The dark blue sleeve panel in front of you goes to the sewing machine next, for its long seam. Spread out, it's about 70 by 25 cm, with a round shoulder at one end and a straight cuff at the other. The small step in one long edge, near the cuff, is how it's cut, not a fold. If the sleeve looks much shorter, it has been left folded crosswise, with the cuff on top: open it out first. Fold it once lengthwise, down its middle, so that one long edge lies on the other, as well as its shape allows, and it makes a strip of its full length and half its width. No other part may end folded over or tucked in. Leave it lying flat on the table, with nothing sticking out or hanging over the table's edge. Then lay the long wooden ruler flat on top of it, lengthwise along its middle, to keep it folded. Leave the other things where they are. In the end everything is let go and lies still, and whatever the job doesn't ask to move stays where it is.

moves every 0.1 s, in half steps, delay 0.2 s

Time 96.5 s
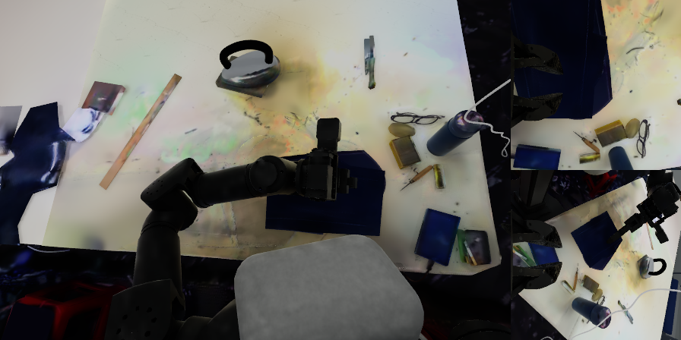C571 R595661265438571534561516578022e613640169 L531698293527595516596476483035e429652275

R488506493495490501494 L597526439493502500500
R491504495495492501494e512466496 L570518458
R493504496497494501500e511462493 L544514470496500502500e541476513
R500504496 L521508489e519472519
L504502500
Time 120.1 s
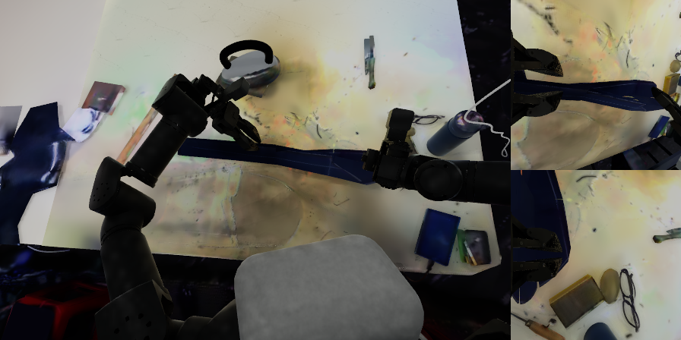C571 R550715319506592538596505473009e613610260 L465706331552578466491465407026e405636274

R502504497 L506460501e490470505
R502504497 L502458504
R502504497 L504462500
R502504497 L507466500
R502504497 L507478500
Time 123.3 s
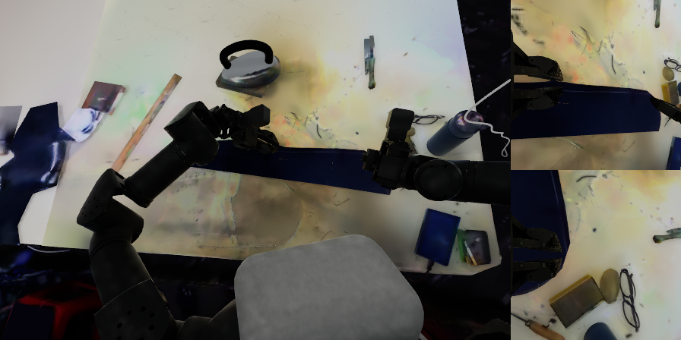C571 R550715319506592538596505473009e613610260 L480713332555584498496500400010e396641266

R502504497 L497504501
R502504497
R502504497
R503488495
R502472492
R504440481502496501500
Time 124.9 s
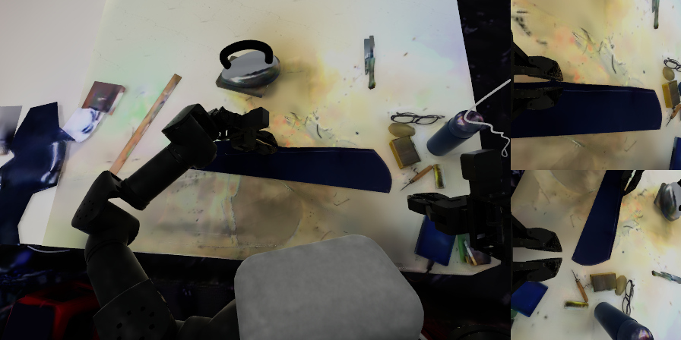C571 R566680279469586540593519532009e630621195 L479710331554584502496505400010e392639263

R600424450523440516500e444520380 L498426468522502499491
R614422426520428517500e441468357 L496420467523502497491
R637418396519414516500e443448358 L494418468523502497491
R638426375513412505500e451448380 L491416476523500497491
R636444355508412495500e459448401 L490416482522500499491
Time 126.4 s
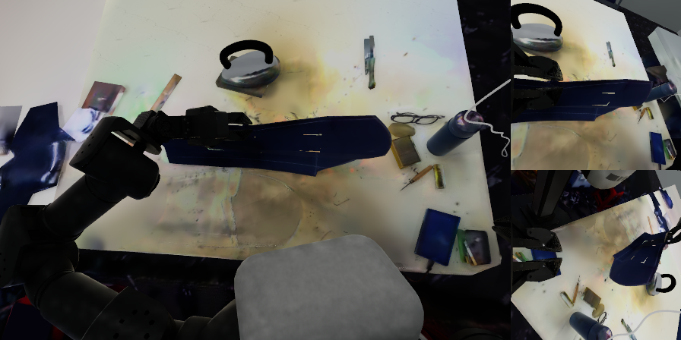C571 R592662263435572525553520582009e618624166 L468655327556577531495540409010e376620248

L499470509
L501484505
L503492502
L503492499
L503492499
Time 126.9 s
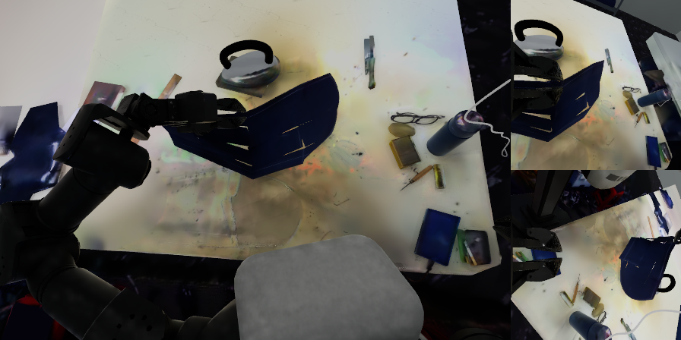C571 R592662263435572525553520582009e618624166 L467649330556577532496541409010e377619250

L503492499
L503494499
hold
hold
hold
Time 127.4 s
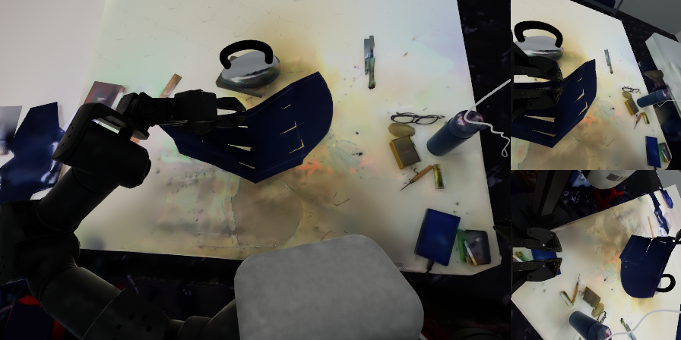C571 R592662263435572525553520582009e618624166 L467648330556576532496542409010e377619250

hold
hold
hold
hold
hold
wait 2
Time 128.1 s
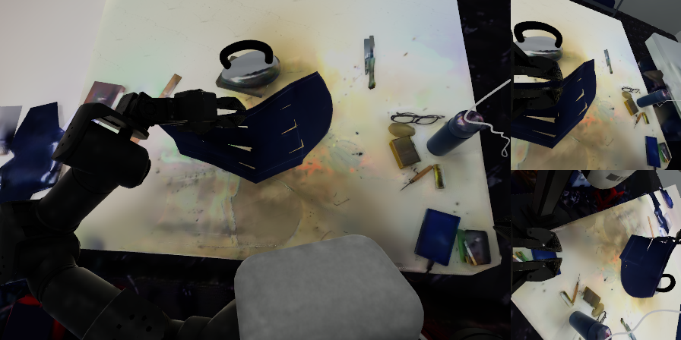C571 R592662263435572525554520582009e618624166 L467648330556576532495542409010e377619250

hold
hold
hold
hold
L499508497
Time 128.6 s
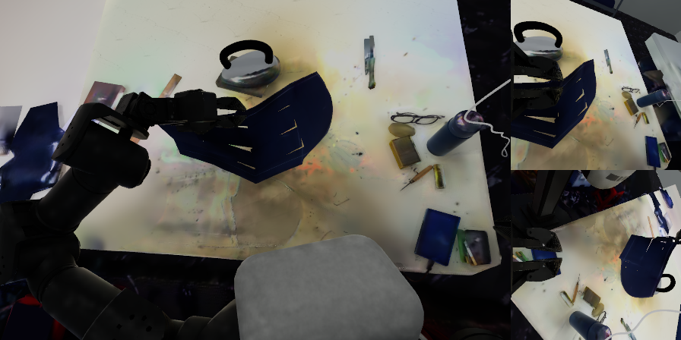C571 R592662263435572525554520582009e618624166 L467648330556576532495542409010e377619250

L499514497
L497520498
L497522498
L496526495
L496526495
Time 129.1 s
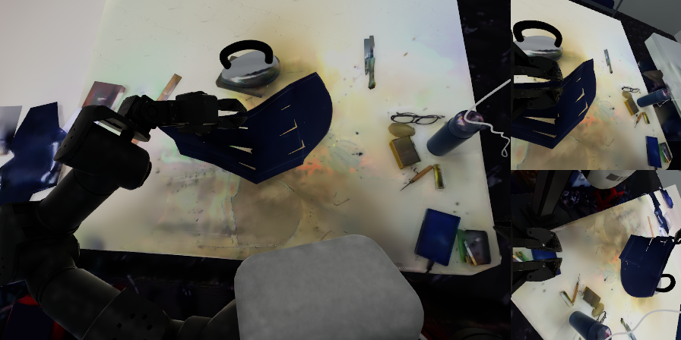C571 R592662263435572525554519582009e618624166 L467650330556576533495542410010e376619249

L496526495
L498524496
L499518495
L498512496
L497508498
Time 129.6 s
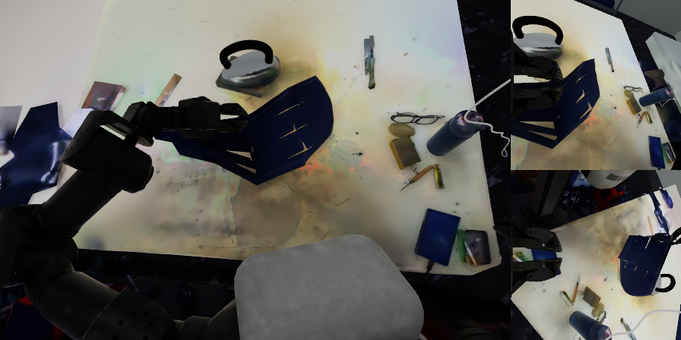C571 R592662263435572525554519582009e618624166 L467654330556576533495542410010e375619248

L498508499
L498508499
L498508499
L498504499
hold
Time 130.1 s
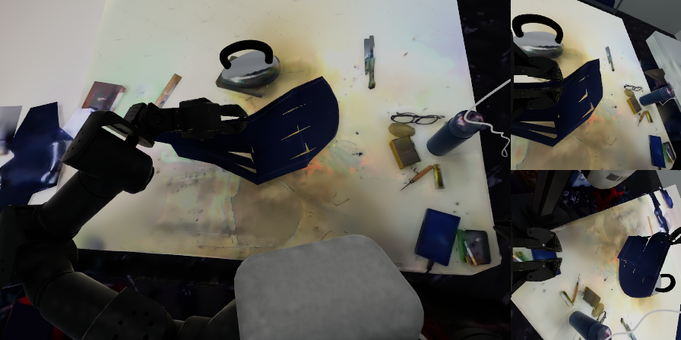C571 R592662263435572525554519582009e618624166 L467654329556576532495542409010e375619247

hold
hold
hold
hold
L500512504
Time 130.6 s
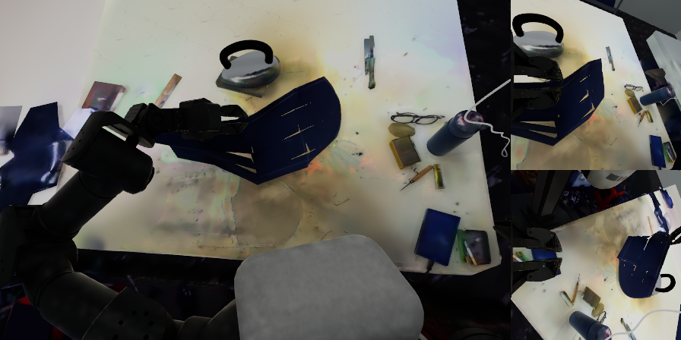C571 R592662263435572525554519582009e618624166 L467655329556576532495542409010e375620247

L501524510498500499491
L501536514496500500491
L501540517
L501540517495500501491
L501540517
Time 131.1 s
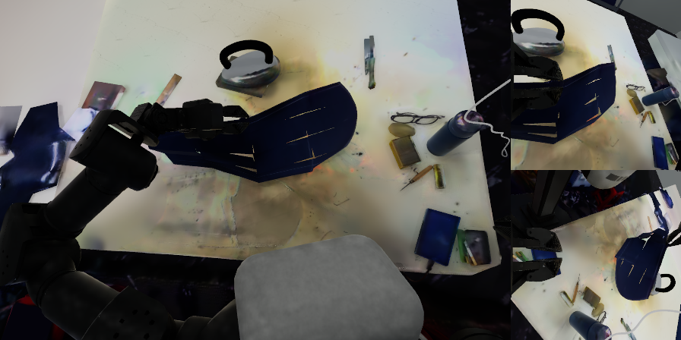C571 R592662263435572525554519582009e618624166 L467661332556577531495540409010e376622248

L504538516496500500491
L504540516496500500491
L503538518493500500491
L502536515493500500491
L501534517496500500491
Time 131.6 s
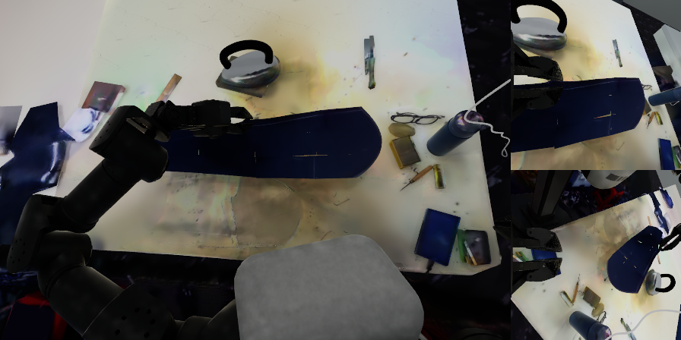C571 R592662263435572525554519582009e618624166 L467671336556579527495535407010e379626252

L502534515496500500491
L502534513493500500491
L502532513
L502530513496500500491
L503528511
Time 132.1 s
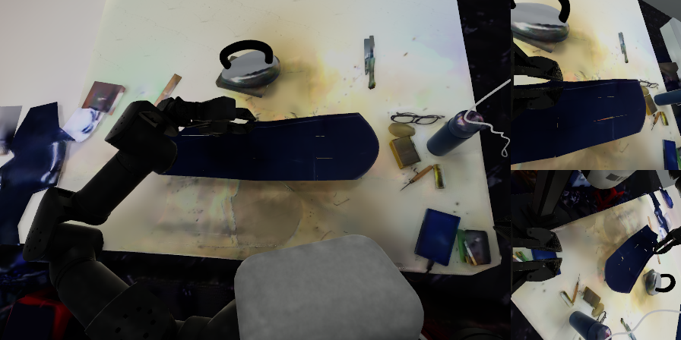C571 R592662263435572525554519582009e618624166 L467680339556580523495530405010e382630255

L502528508496500500491
L502528508495500501491e514522508
L502524508e514520508
L504520509498500499491
L500508507
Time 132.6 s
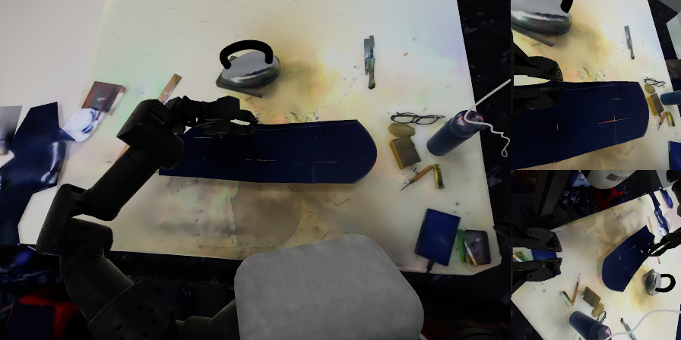C571 R592662263435572525554519582009e618624166 L468687340555581519495526404010e384633257

L500502504
hold
hold
hold
hold
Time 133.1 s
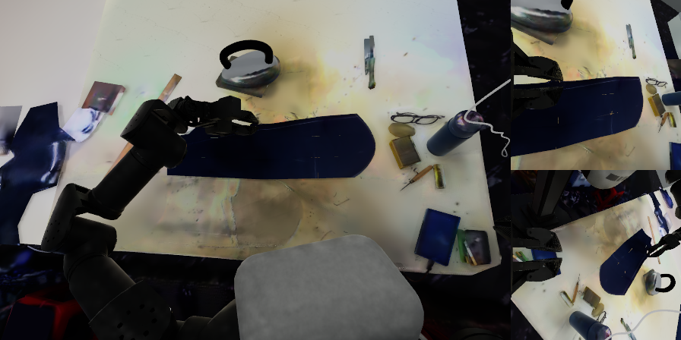C571 R592662263435572525554519582009e618624166 L467689341556581519496526403010e385634257

hold
hold
hold
hold
L501506505503496499491
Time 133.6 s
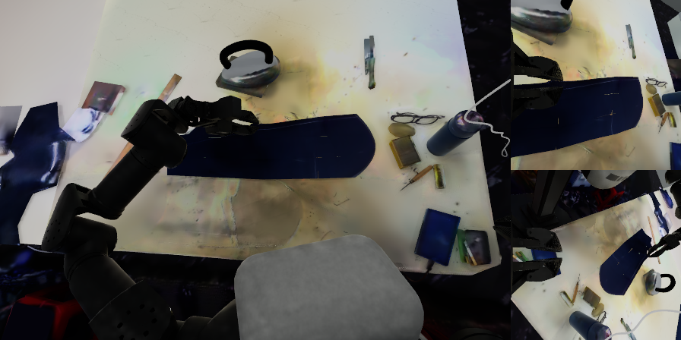C571 R592662263435572525554519582009e618624166 L468689341556581519495526403010e385635257

L500514512506490501491
L501536517513480501491
L503550523518474501491
L501560517508478502491
L504560516500482500491
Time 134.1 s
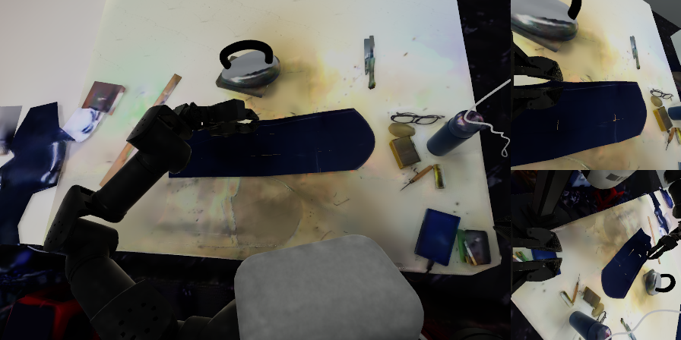C571 R592662263435572525554519582009e618624166 L467694347551579534508535407009e386637256

L504560516490486497491
L500562512483490497491
L499548509483494497491
L501536505488496497491
L501526505489496498492
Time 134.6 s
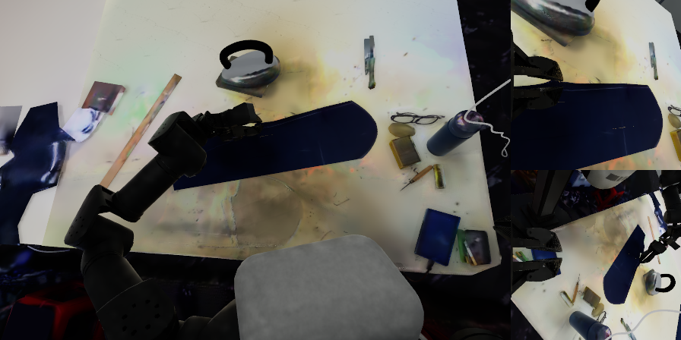C571 R592662263435572525554519582009e618624166 L468708350549580534519528406009e391643258

L502524501489498498491
L500514500494498499519
L501506498498500499519
L499504497500500500516
L499504497500500500507
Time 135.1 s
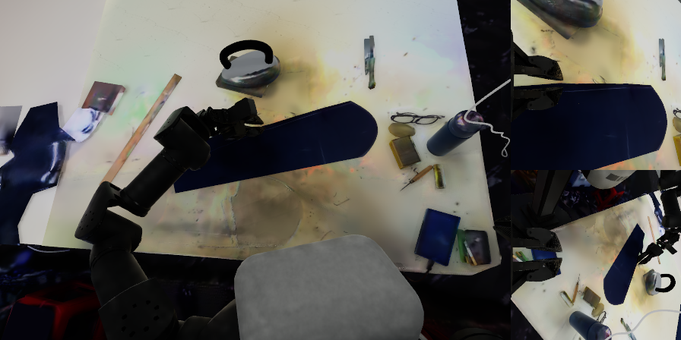C571 R592662263435572525554519582009e618624166 L468711351549582530521523405021e394645260

L499504497
L499504497
L499504497
hold
hold
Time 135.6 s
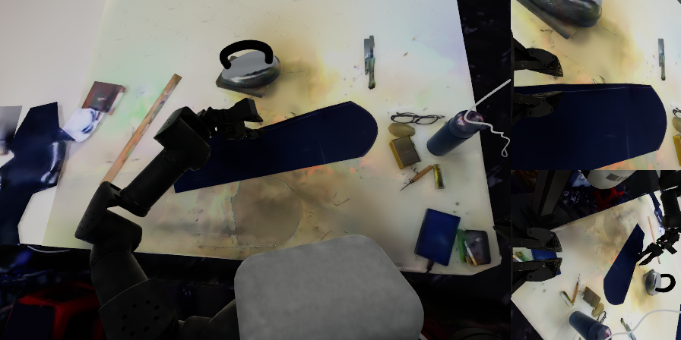C571 R592662263435572525554519582009e618624166 L468712351549582530521523405027e393645260

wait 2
R488506509500500496500 L497490498
R474512517501500491500 L493478496
R439522531501496482506 L477458496497498501500
R417530546504494474506 L464440497
R395536551504490470510 L430442500495496501500
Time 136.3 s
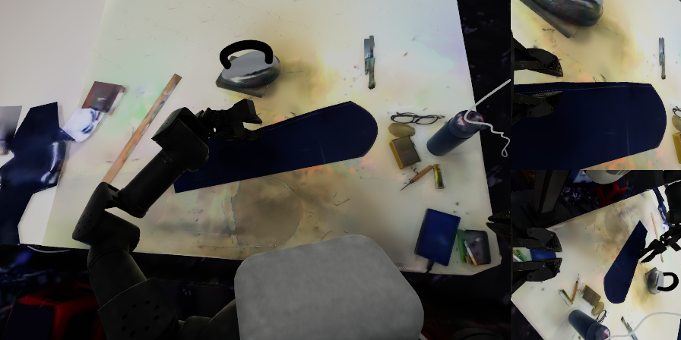C571 R587665268441576527556515581010e621623173 L466709349549582528521521404027e391643259

R390538555503490467507 L404456496487494502500
R386538558502488466510 L389470499485490502507
R391538561503488464507 L386476499485488502507
R399544575503490460510e491342744 L387496497485490502505
R396552584502492457508e437330772 L387514497487492502500
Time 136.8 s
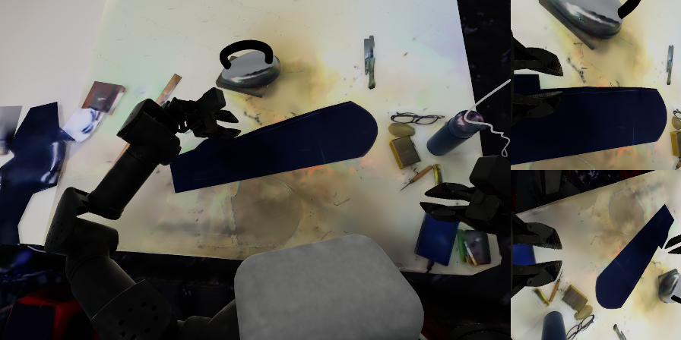C571 R561674282460588527553498585023e628612206 L444700347547586521526509404032e384635255

R396558596501486459508e392356764 L400528496489492503500e492502486
R404564601501482463505e365404729 L413534494489492503500e498510492
R419558603500474477500e378464660 L446524496493496500500
R432552601500468488500 L465514500496496500500
R443546610501468494500 L486504501
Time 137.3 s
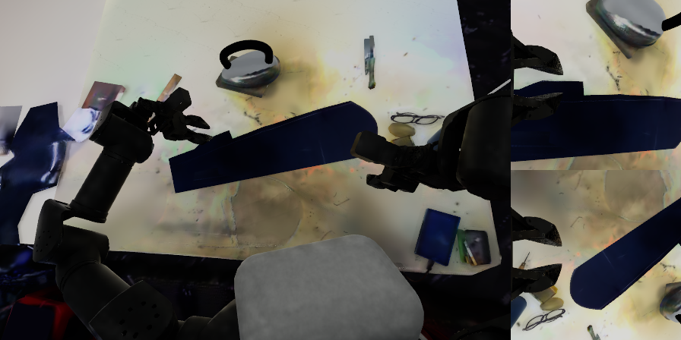C571 R538685306482595526537482591033e612587254 L422705345545588515531501405033e382633252

R450546610500470493500 L495502501
R459546615501470491500
R460546616502470492500
R465546617502472492500
R465548617501470491500
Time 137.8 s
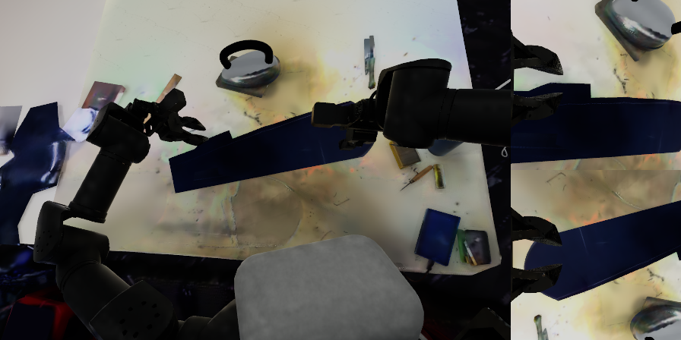C571 R524695336480595523507478597033e590591274 L420706345545588515532500405033e382634252

R469544610501472491500
R473542603502476492500e416578531
R481532575502484497500e439570519
R485526545500492500500
R492512521
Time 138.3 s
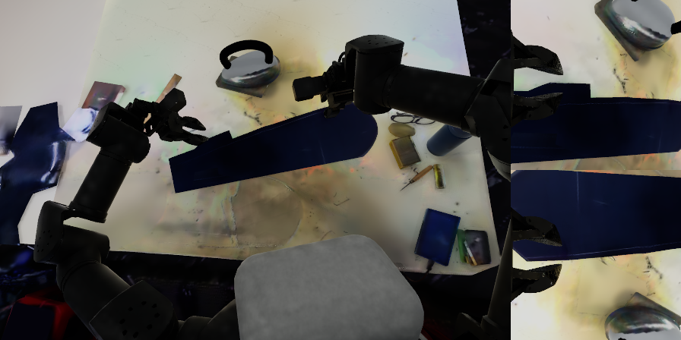C571 R516704361480596519482477596033e571603283 L420706345545588515532500405033e382634252

R498504508
R498502499
hold
hold
hold
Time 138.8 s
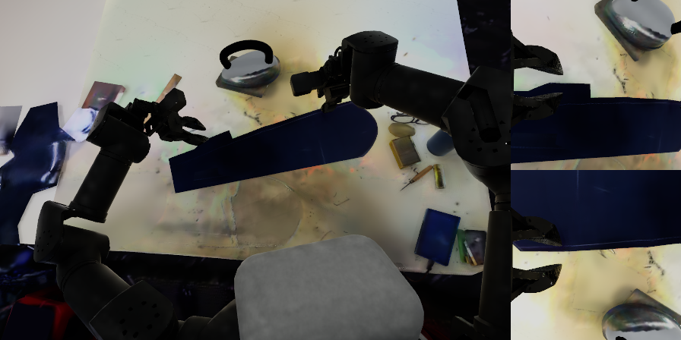C571 R515706364480596519481477595033e567608284 L420706345545588515532500405033e382634253

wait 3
R502516497 L502514501
R501528494 L501528503500502500500
R502536492 L501536503
R501534494 L500538500499502502500
R500528496 L501532498
R499520497e504528498 L499526497
R500510500500500500467e505524499 L498514499500500500467
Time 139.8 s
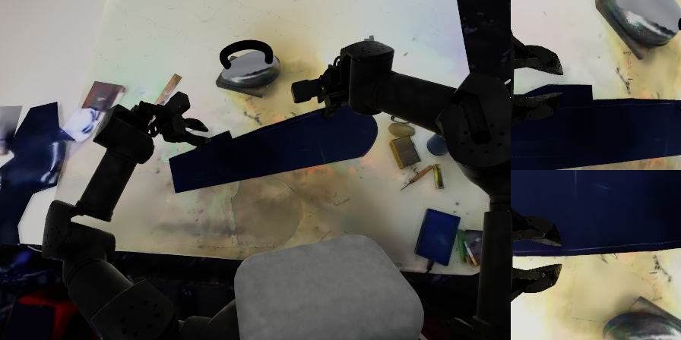C571 R515713363480596519481477595033e567611284 L421713346545588514530500405033e384636254

R500508500499502502467 L498508499500500500467
R501506498498502499476 L498506499500500500476
R504504498498500499492 L498506496497498501491
R504502498500500500492 L498506496497498501491
R503502499500500500492 L498504496500500500491
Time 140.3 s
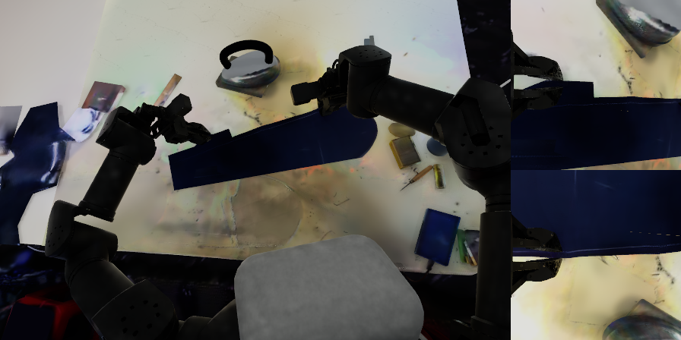C571 R515714363480596519481477595009e567614283 L421714346545588514530500404010e384637254

L499504497
L499504497
L499504497
L499502497
hold
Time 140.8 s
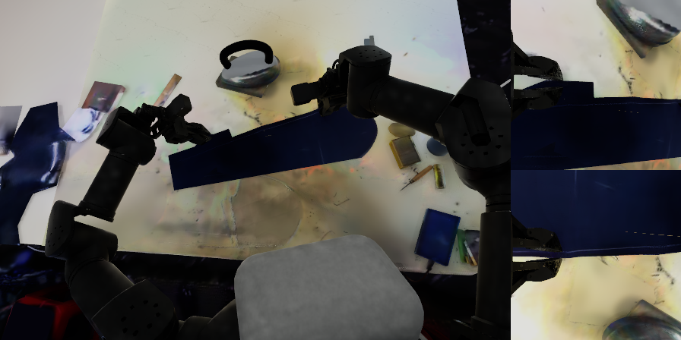C571 R515714363480596519481477595009e568613283 L421714346545588514530500404010e383636252

R502490497504500500492 L498494496505500499491
R500480496509502501492 L498486496514500497491
R500458488516502500492 L496466495525504494491
R498438487525502501492 L493448496535508493491
R495420478523502500492 L489434491534510495491
R492416470518504501492 L488430486527512498491
R494414468515504502492e546464481 L489424484519510500491
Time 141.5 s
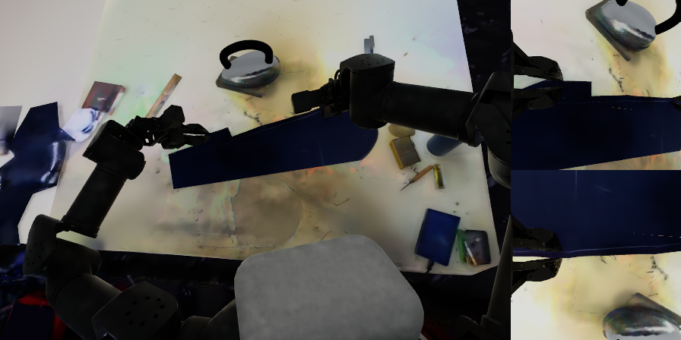C571 R516705359481593533483464592009e577606281 L421706345551580530526519405010e376631243

R496418465511504502492e541470483 L490424482512508500491
R492420463508504502492 L490422482509508501491
R491420460506504501492 L491424480509508501492
R495420457504506500492 L493424477507508500492
R495420455503506499492 L492424474504508500492
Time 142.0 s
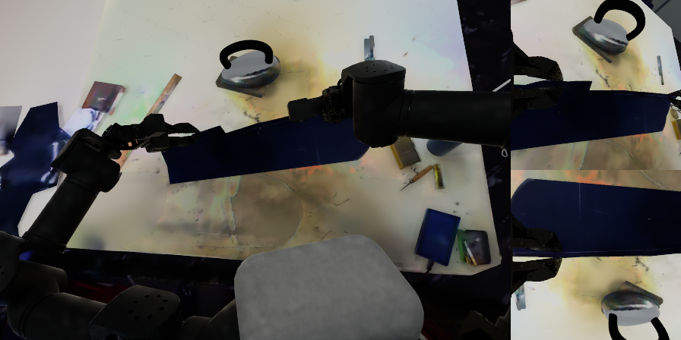C571 R515687348483590540488457590009e586596277 L419689339555577534518529406009e370618234

R494426452504504500492 L491428472502510501492
R493430449503504502492 L494430471503510499492
R494438440502506501492 L494436464504508500492
R491440434504506500492 L493442454503508502492
R490462424503504502492 L491464448503510502492
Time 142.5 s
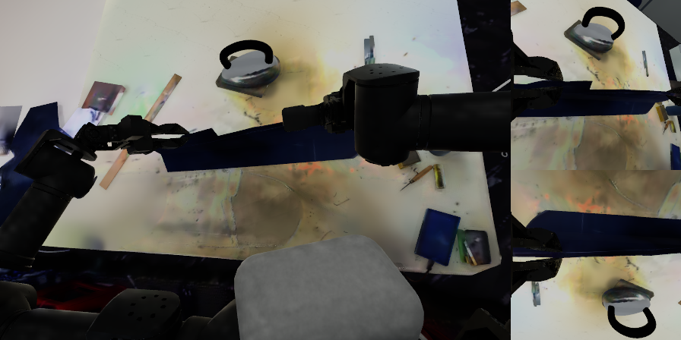C571 R515671334486590542494457590009e589590275 L419673329558576530511529405009e369605227

R489482421502504501492 L492482444502510501492e508434467
R490496415500504500492 L492494439502508501492e510438468
R487496413501504503492e486488503 L489500437501508503492
R487504413499506502492e487448490 L491508437500508500492
R495506420503506499492 L495508439503508499492
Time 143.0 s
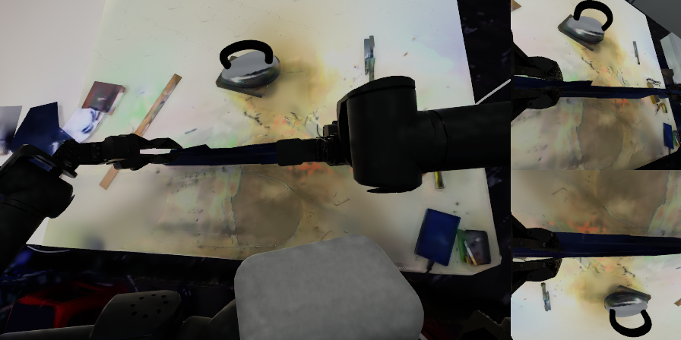C571 R513668312487590542499457590009e588590275 L417670314560576525503530405009e370591218

R497518424503504499492 L497518440502508501492
R497526424501504498492e478450489 L498524441500508500492
R497536431e473462495 L501532444
R500540442504502498492 L500538449
R500542453 L501538459501502498492
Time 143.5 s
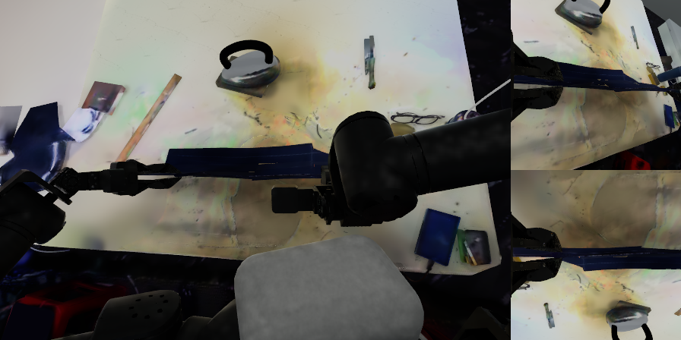C571 R511675291490589544504456590009e584581274 L415677297561576522497530405009e372585212

R499540462 L501536468
R498530476 L502526480
R500522481 L503518488
R500510493 L504506498
R499504497
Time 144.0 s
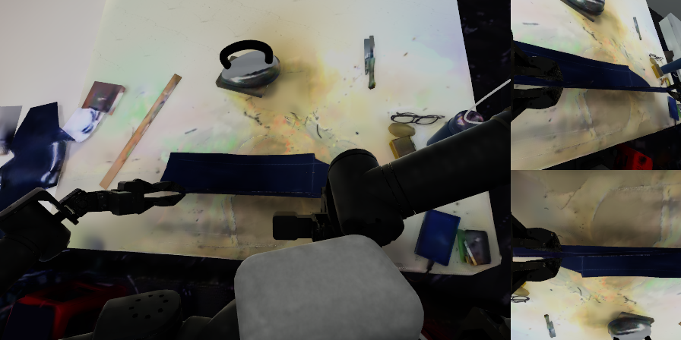C571 R511682284490589544505456590009e580582276 L415685291561576522496530405009e372584211

L502496504
L502496504
L502496504
L502496504
L502496504
L502496504
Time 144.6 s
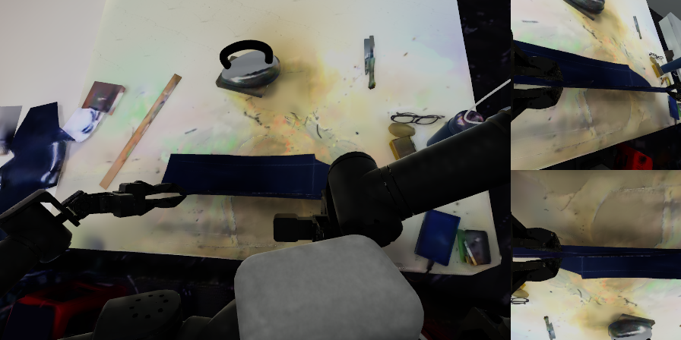C571 R511683284490589544504456590009e580583276 L415685291562576521496530405009e372585211

hold
hold
hold
hold
hold
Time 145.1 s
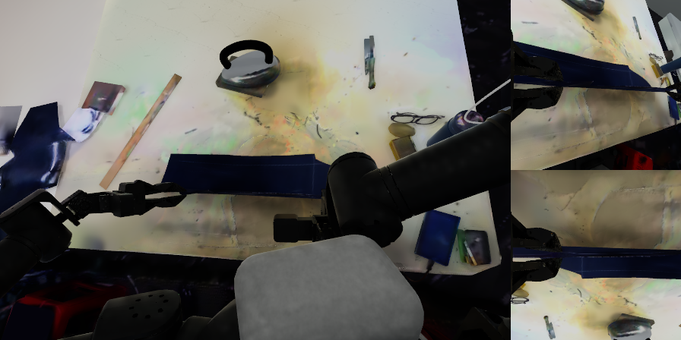C571 R511683284490589544504456590009e580583276 L415685291562576522496530405009e372585211

hold
hold
hold
hold
hold
hold
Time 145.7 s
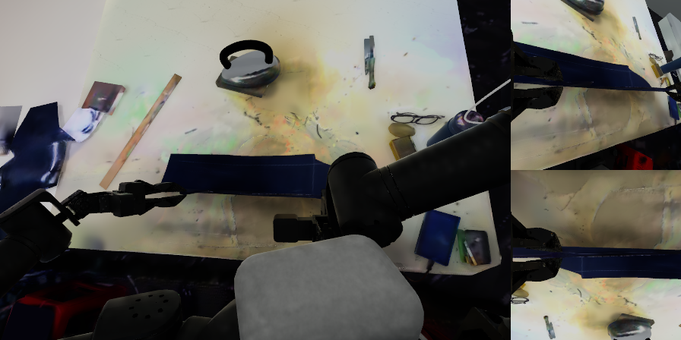C571 R511683284490589544504456590009e580583276 L415685291562576522496530405009e372585211

hold
hold
hold
hold
R501498505 L499500506
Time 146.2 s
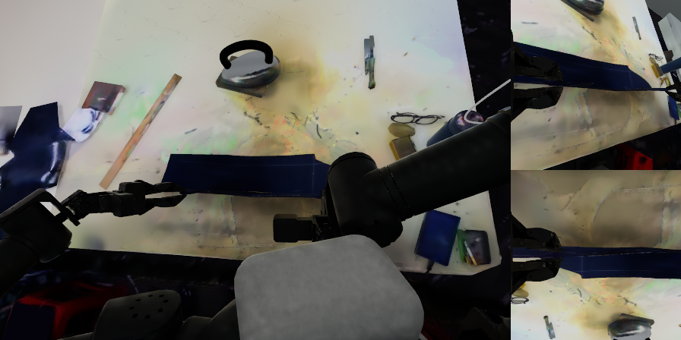C571 R511683284490589544504456590009e580583276 L415685291562576522496530405009e372585211

R501496510 L500498512
R502494524 L499496525
R503494534 L500496535
R503496549 L501496549500498500492
R505498554 L501498557500496500492
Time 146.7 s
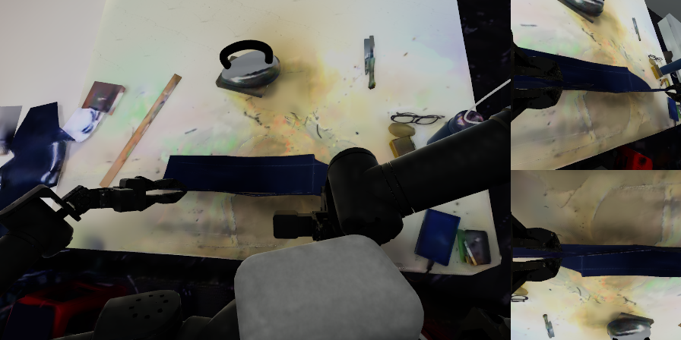C571 R511682288490589544503456590009e581583276 L416684295562575522496530405009e371587213

R505504561 L502504559499494502492
R505510561 L501510557499492502492
R506518560497500501492 L502516555499492502492
R507524558 L501522552496492502492
R507534554493500500492e507522504 L501532549491494504492
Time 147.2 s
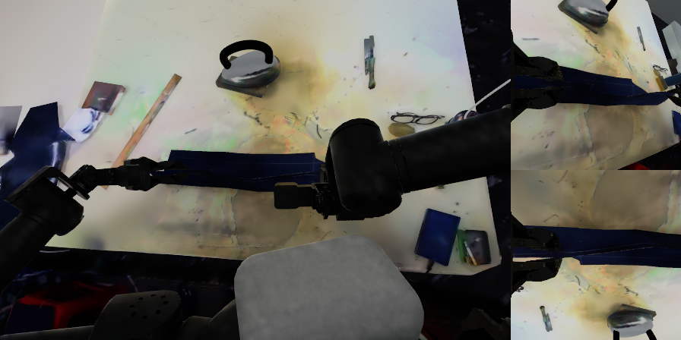C571 R512683303489589544503456590009e583587276 L417685310560576525501530405009e369596220

R507542546488500500492e504522505 L500540547485496505492
R510548546488502500492 L502544543485494505492
R510554541488502500492 L501544540488494504492
R509558536488500500492 L500548535487496506492
R509560531487500502492 L499552532484496507492
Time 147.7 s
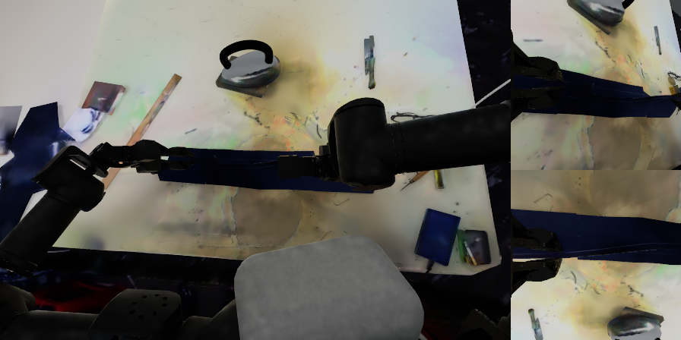C571 R512693315488592537502463593009e584594277 L417695321556581519505519402009e369611229

R511562528487502502492 L500550531484496507492
R511562528488502500492 L499548529484494507492
R509556520488500500492 L498544522486496508492
R511550513490500501492 L499544513486498508492
R512538507493502500492 L497536505488498504492
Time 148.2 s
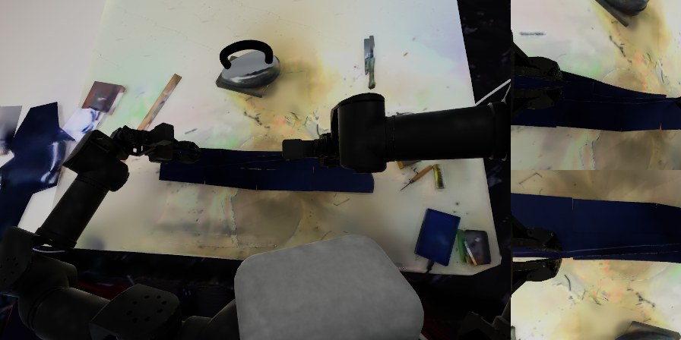C571 R512707322485595527502473596009e583600279 L418707328550586509507507400009e373626239

R511528504494502499492 L497528501491498504492
R508516502 L493518496495500504492
R508508502 L494510494
R509504501 L492508493
R508504502 L492508493
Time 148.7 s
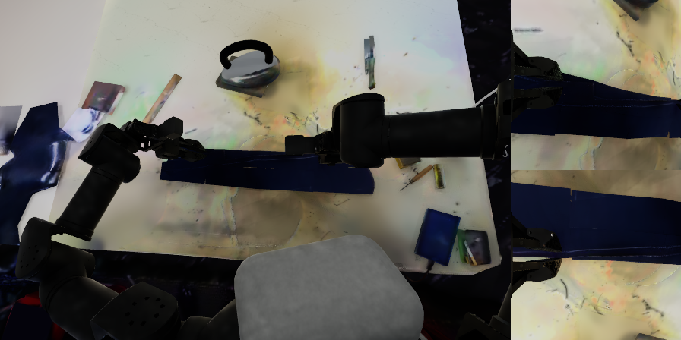C571 R512712323484596523502477597009e582603280 L418711329548588505507502400009e376631243

R508504502 L492508493
R508504502 L492506493
R506502501 L494506494
R506502501 L495504497
R506502501 L495504497
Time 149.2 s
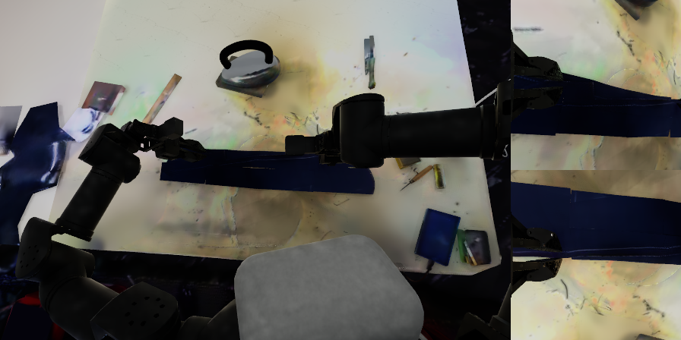C571 R513712323484596523502477597009e582603280 L418712329548588505507502400009e376631243

R506502501 L497502498
R504502500 L497502498
hold
hold
hold
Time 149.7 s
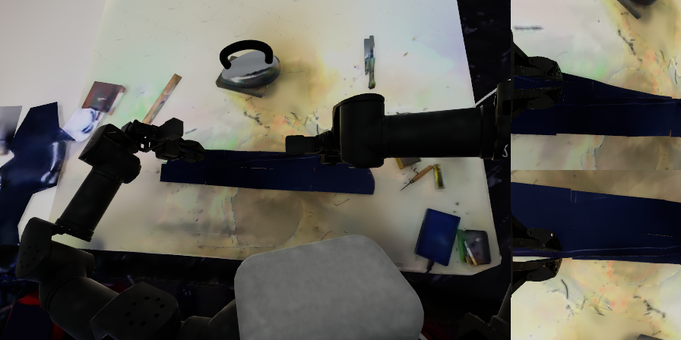C571 R513712323484596523502477597009e582603280 L418712329548588504507501400009e376631243

hold
hold
hold
hold
hold
